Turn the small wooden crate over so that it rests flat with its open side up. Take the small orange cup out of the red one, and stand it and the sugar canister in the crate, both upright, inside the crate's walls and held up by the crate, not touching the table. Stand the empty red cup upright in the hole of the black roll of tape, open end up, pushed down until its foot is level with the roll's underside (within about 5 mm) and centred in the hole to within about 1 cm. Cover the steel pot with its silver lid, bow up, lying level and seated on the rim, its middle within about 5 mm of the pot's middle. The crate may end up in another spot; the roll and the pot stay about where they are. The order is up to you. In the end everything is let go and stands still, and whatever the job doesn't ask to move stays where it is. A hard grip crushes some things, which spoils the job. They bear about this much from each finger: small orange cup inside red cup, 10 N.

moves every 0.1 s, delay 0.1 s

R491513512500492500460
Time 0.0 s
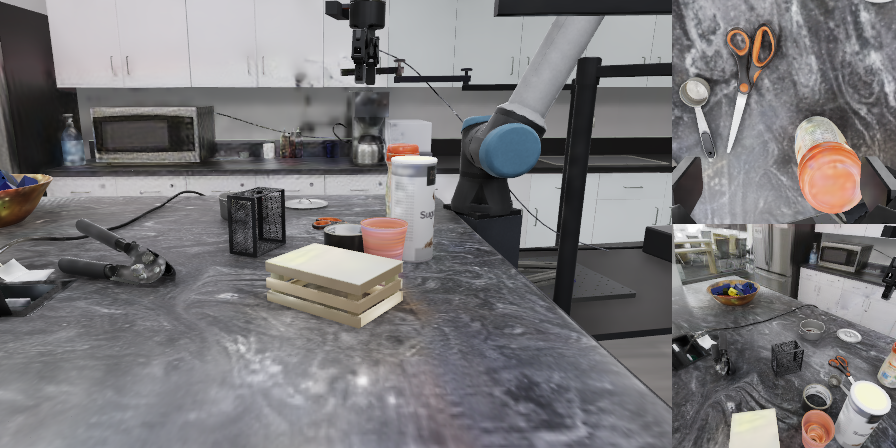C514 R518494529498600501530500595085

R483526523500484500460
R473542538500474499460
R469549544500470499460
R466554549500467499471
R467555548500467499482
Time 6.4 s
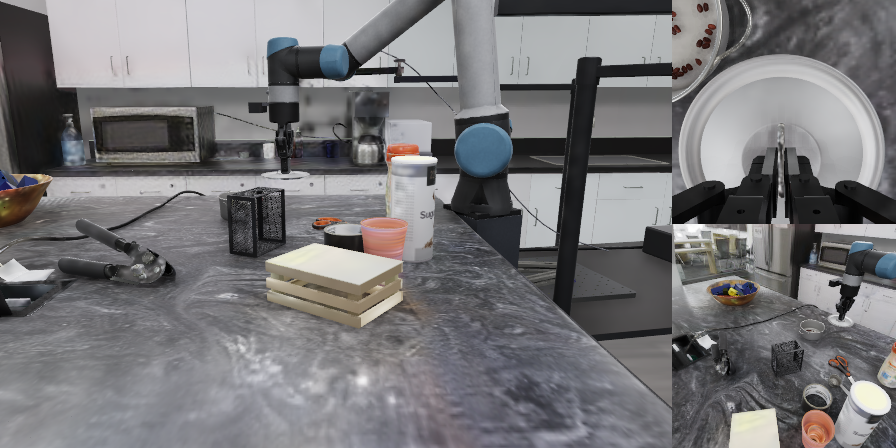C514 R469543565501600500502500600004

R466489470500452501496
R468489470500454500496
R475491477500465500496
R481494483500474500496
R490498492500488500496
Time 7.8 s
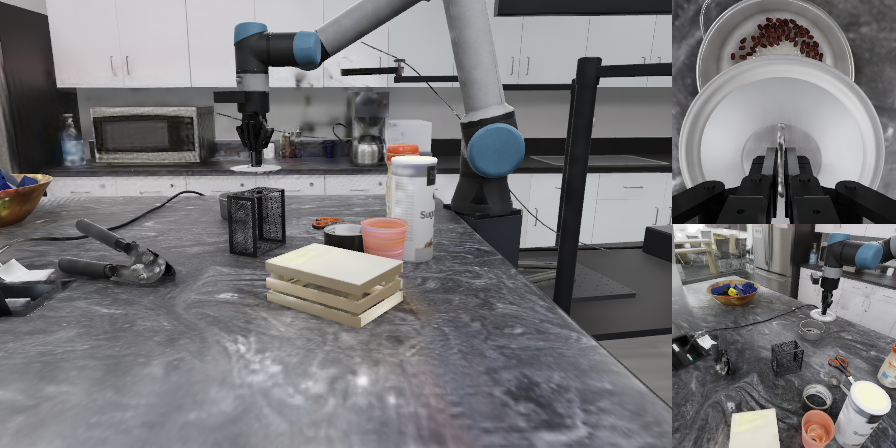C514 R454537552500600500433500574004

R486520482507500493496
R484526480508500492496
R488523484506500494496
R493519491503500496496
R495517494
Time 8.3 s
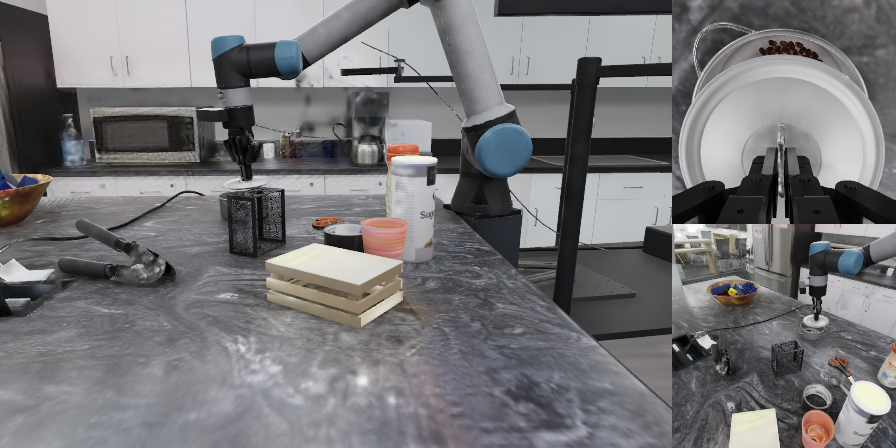C514 R449546545509599508433500574004

R496512496500500500496
R494508495499500502496
R496505496496500504496
R499506498495500505496
R502505501494500506496
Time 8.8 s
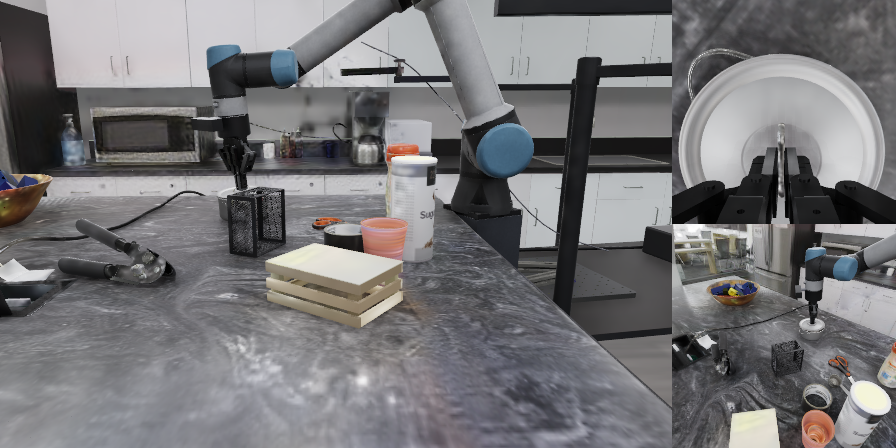C514 R447550543507600506432500574004

R502504502494500507496
R502501503496500505496
R501500502
R501499502
R501499502
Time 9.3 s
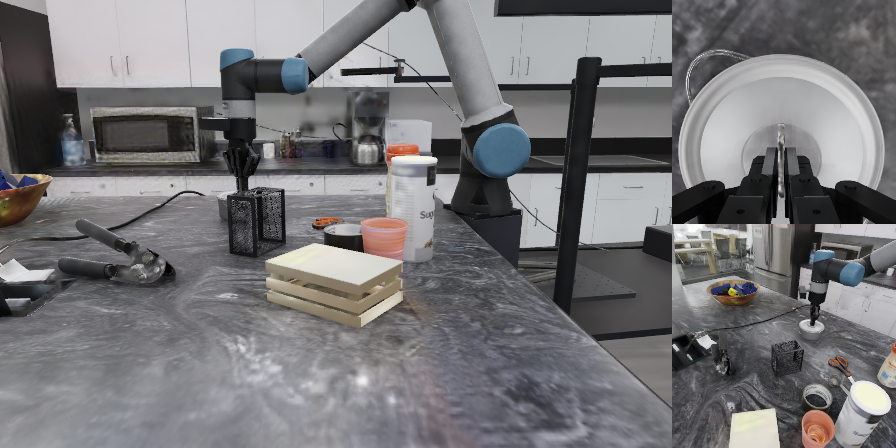C514 R447552543500600500432500574004

R501499502
R501499502
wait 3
R500500500500500500522
R500500500500500500522
R500500500500500500522
R500500500500500500511
R500481499
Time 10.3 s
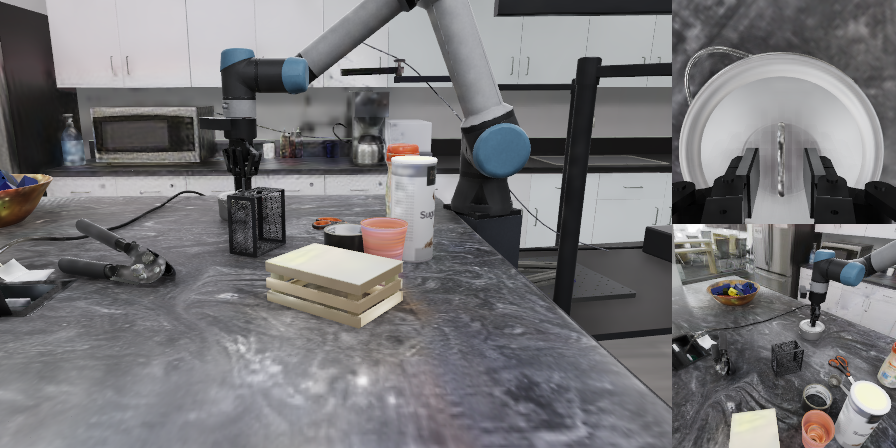C514 R447552544500600500432500574026

R500462499
R506445484
R511443468500498500500
R518461445
R522481434500497500500
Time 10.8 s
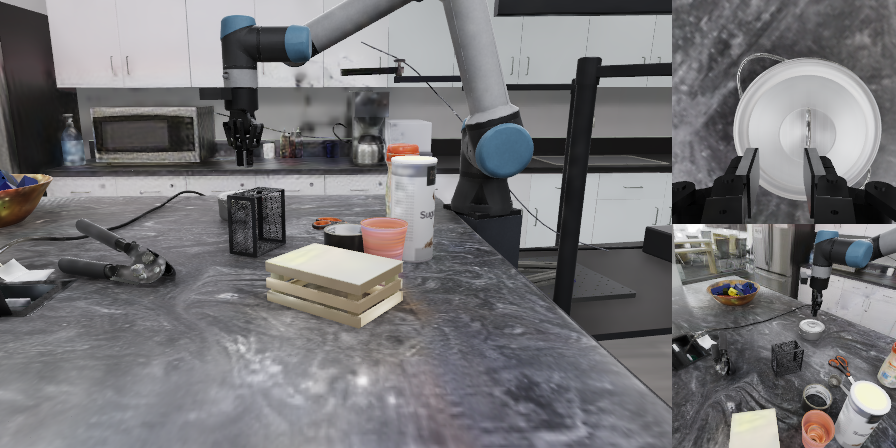C514 R450534536500600500432500573026

R525497425500497500500
R526498425500496500500
R526500425500497501500
R526500425500497501500
R526501425500497500500
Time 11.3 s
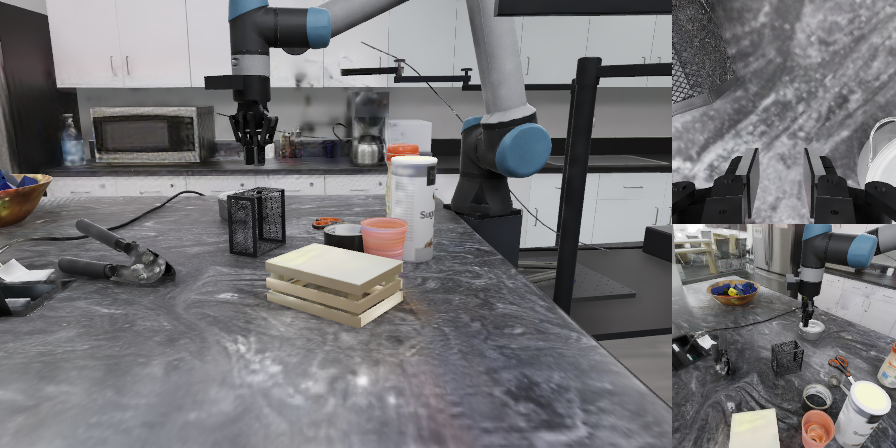C514 R461531504500600500428500570026

R526502425500496500500
R527502425500497500500
R527502425500497500500
R526502425500497499500
R526503425500497499500
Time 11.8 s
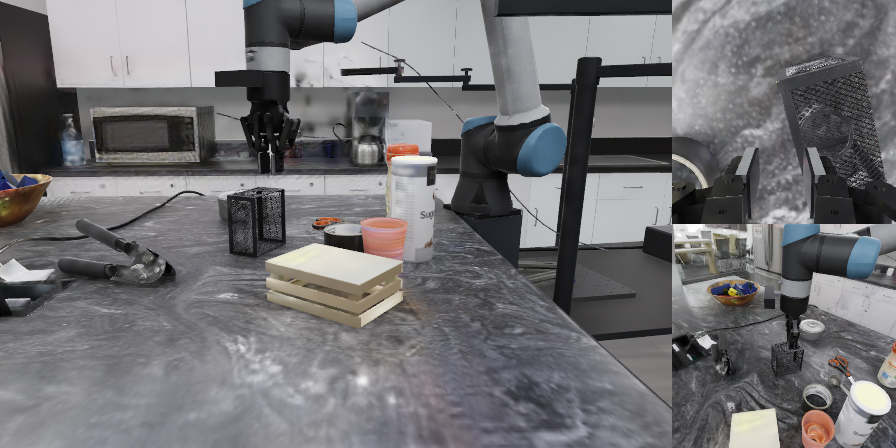C514 R474531470500600500425500566026

R526503425500497500500
R527504424500497500500
R527504424500496500500
R527504425500497499500
R526504427500497500500
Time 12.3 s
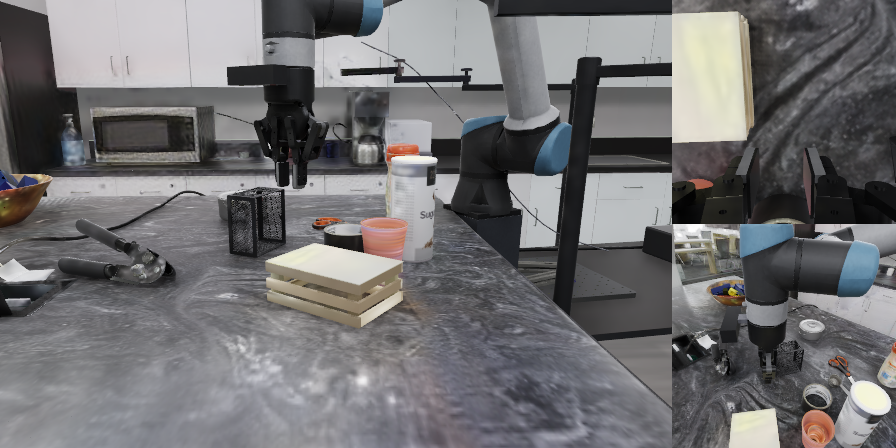C514 R485531436500600500421500562026

R525504429500497500500
R520504444
R515504459
R508504480
R504503491
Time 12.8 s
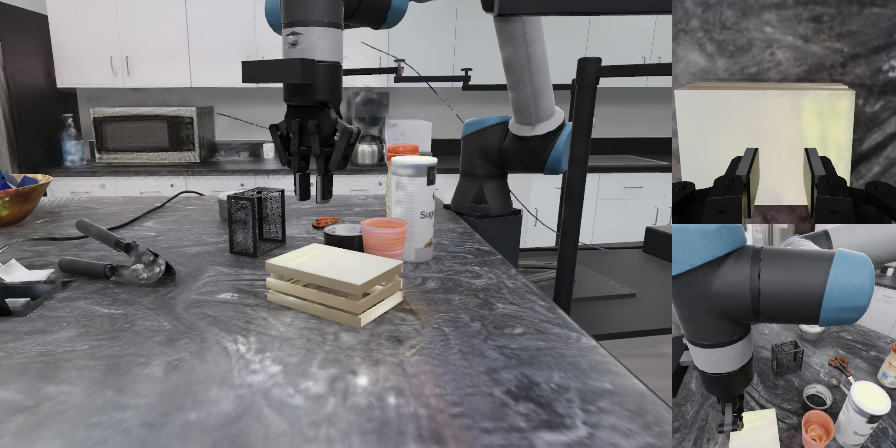C514 R494532411499600500419500559026

R502503498
R502503498
R501503498
R501503499
R501502499
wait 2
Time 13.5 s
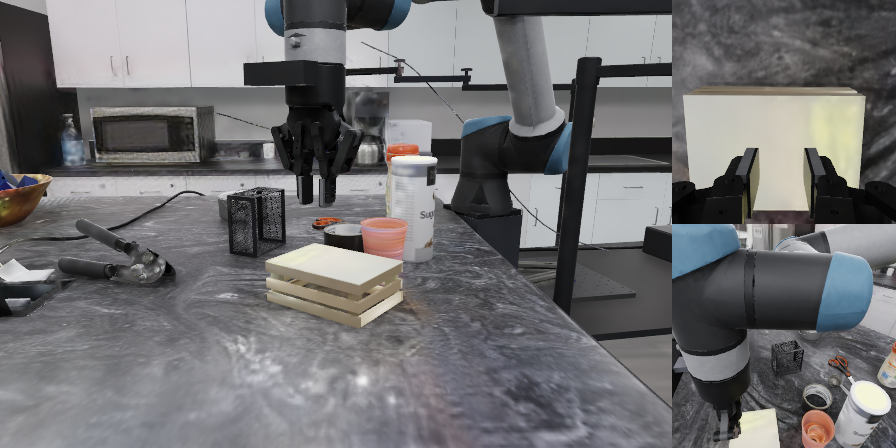C514 R495532410500600500419500559026

hold
R498512494500500500475
R495524488500500500475
R494533485500500499475
R494533485500501500490
R496528490
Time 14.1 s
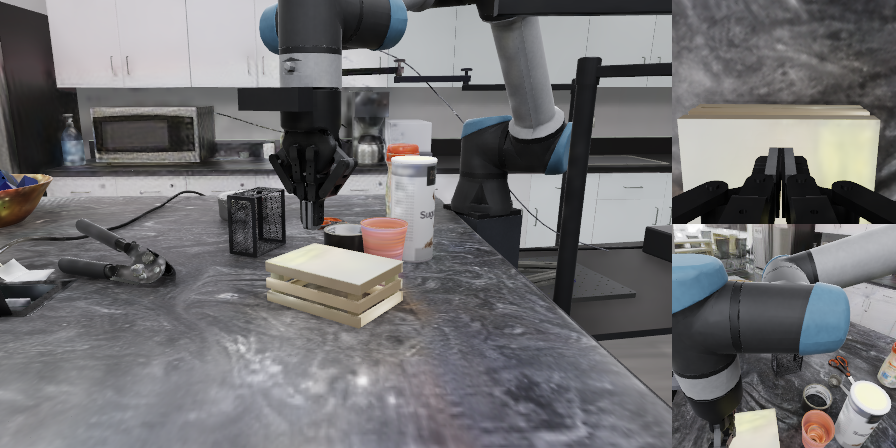C514 R493541406500600500419500559001

R498524494
R499520498
R500521499
R500516500
R501511501
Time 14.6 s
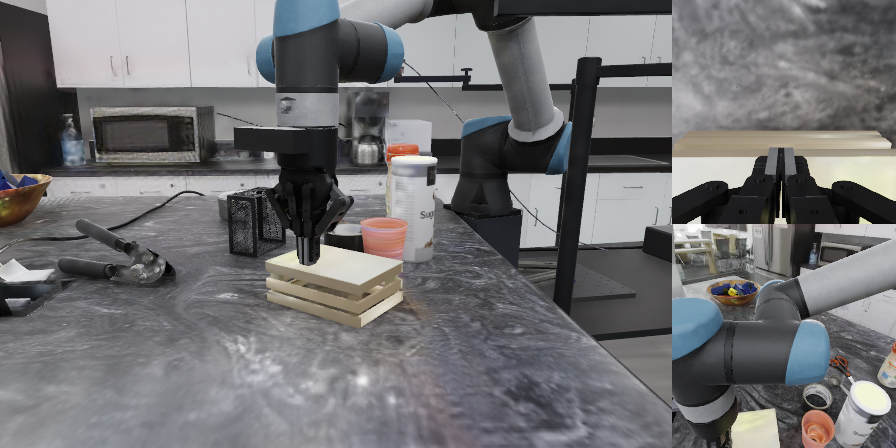C514 R492551404500600500420500560001

R501505501
R501503501
R500502501
R500502501
hold
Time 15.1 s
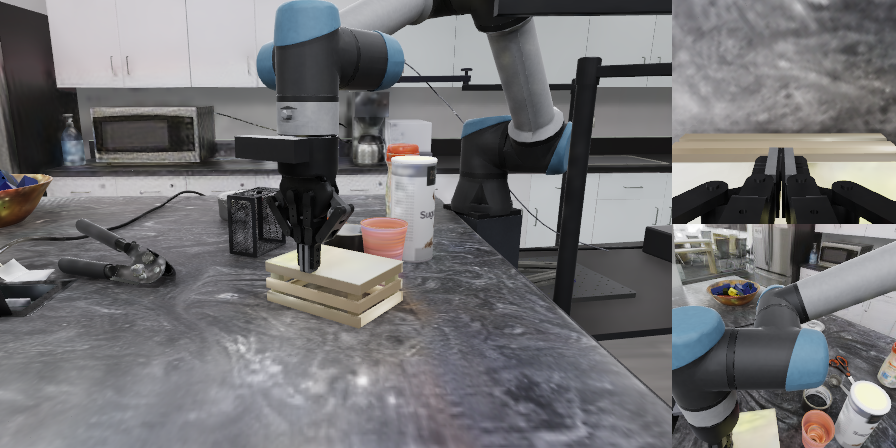C514 R492553404500600500420500560001

hold
R499503499
R498505498
R497504496
R497504496
R496505494
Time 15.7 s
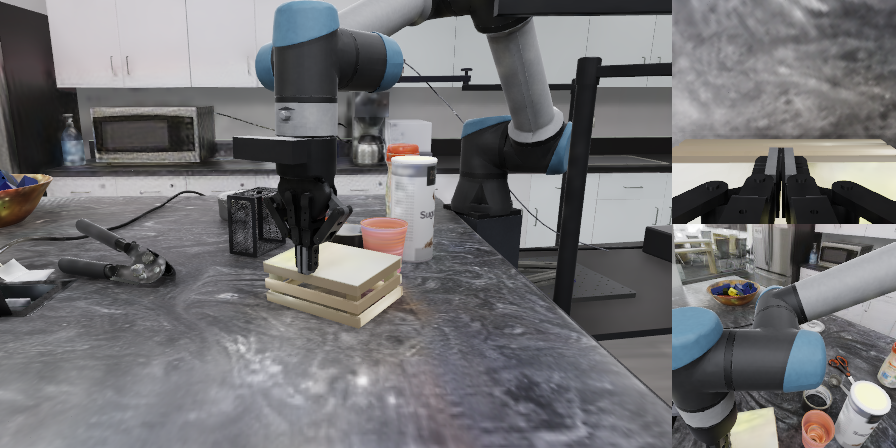C514 R491553403499600499420500560001

R495505493
R494506492
R495507493
R495507493
R495508494
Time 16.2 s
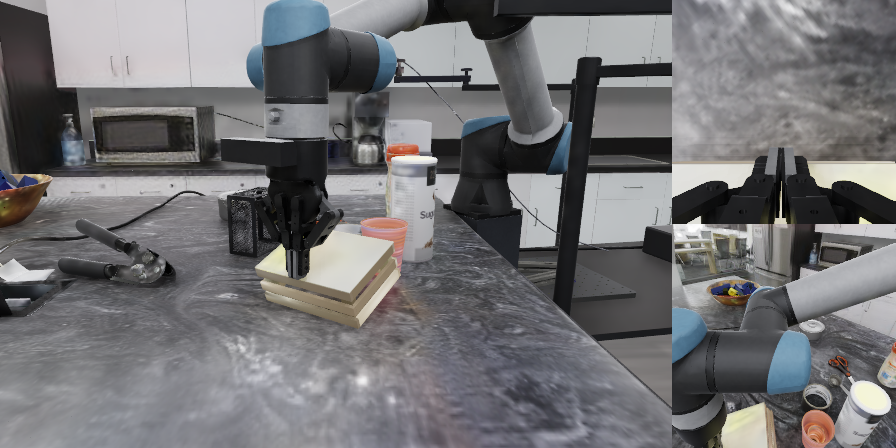C514 R489553399499600499420500560001

R495508494
R496509494
R496510494
R496510494
R497511495
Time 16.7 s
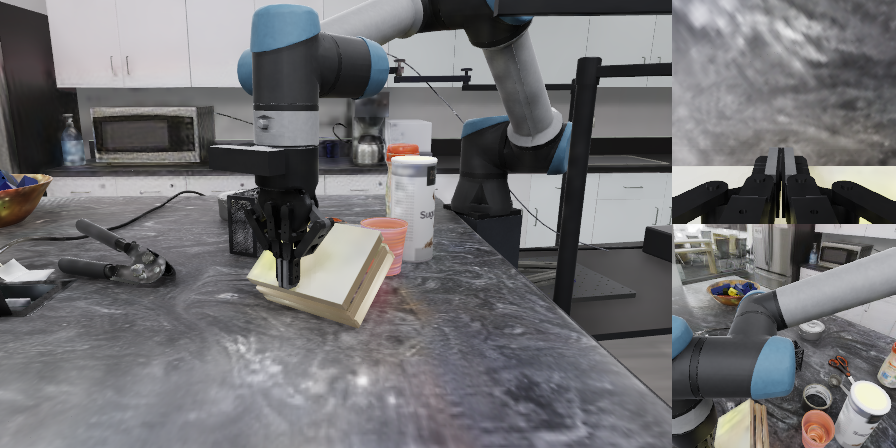C514 R486555396499600499420500560001

R498512496
R499512498
R500512499
R500507499
R500503500
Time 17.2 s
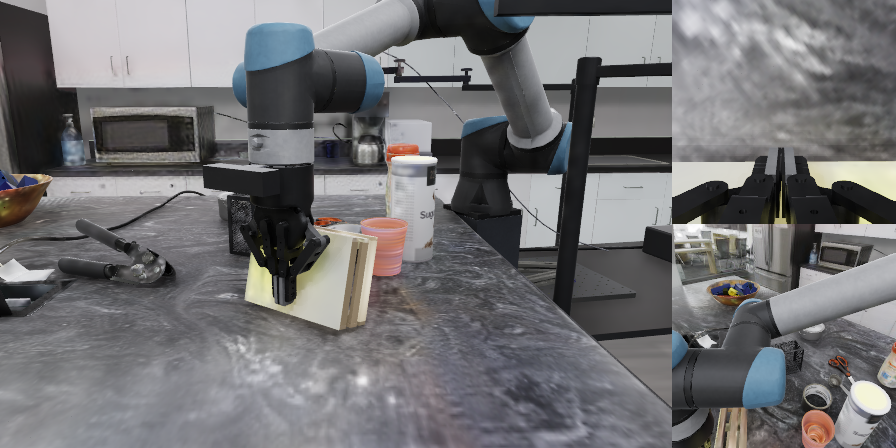C514 R485560394500600500420500560001

hold
hold
hold
hold
R495496493500500500540
R491493487500500500540
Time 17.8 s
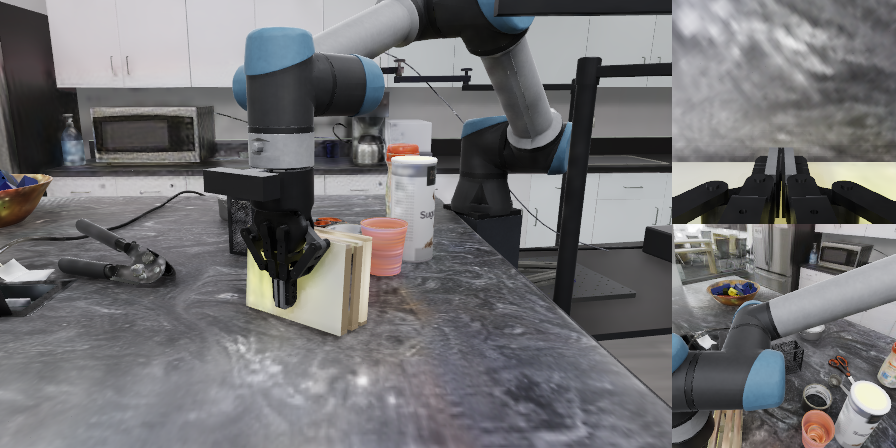C514 R485561394500600500420500560001

R490478486500495500540
R492466489500490500540
R495446497500477500540
R496434502500467500540
R495448517500454500535
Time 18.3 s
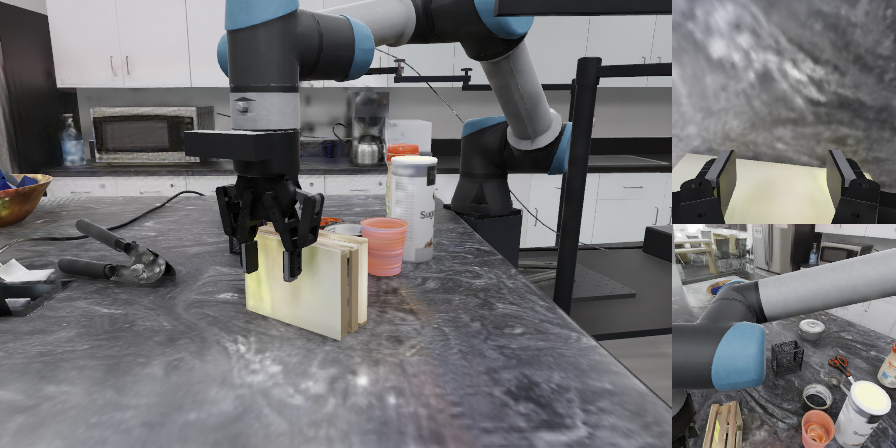C514 R482547390500600501410500544056

R492469527499447500523
R490487536499442500511
R490488537499442500500
R490491537499444501500
R491491536499446501500
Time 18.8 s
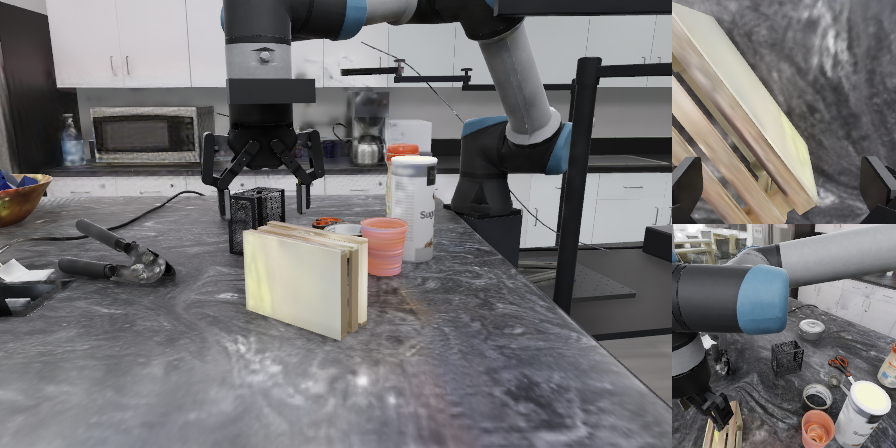C514 R479537403501600501408501461085

R493492528499458501500
R494492520500470500500
R496494510500486500500
R497495505499494500500
R499496502
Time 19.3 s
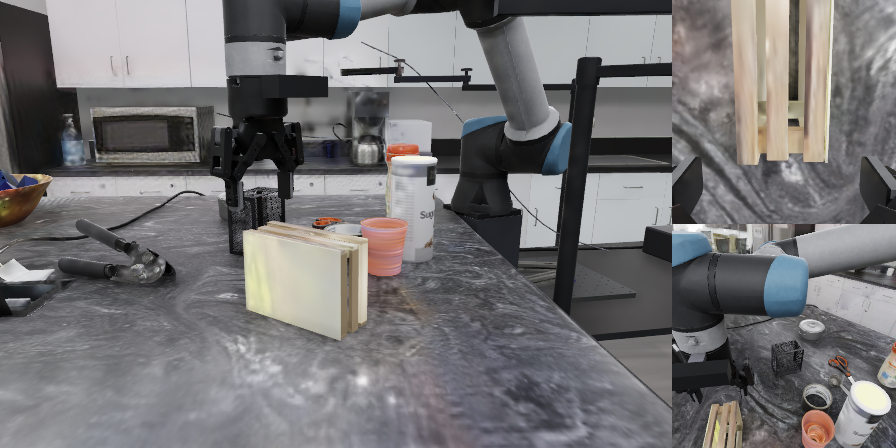C514 R477536413501600501440501420085

R499495501
R499495501
R498495501
R499497501
R499498500
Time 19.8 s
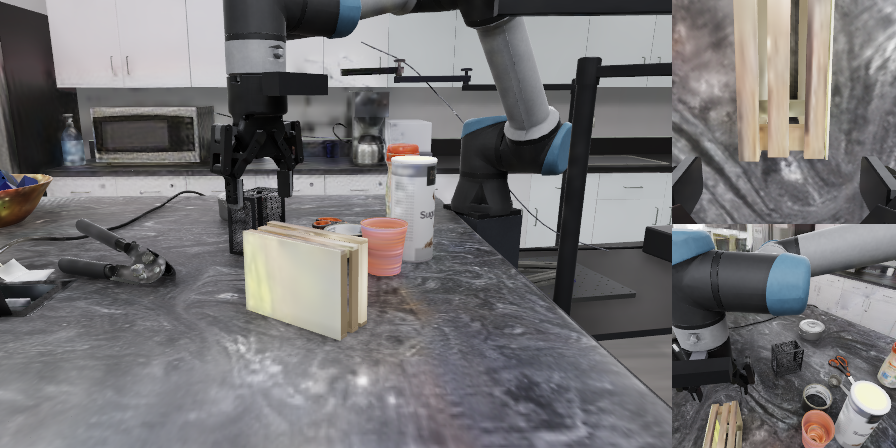C514 R476535413501600500440500420085

hold
hold
hold
R500511500
R500522499
